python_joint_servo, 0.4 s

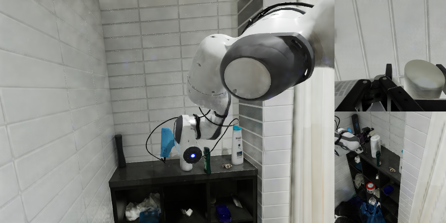R joints 37 53 -38 -92 -132 140 -89, 845 2 496, 93 -36 -2, -3 -13 99, 62. Camera 79 439 738, 89 -44 -13, -45 -89 -7
arm.servo_j([0.651, 0.926, -0.662, -1.609, -2.312, 2.447, -1.551])
arm.gripper.move(0.062)

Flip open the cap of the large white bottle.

arm.servo_j([0.654, 0.921, -0.664, -1.608, -2.311, 2.445, -1.546])
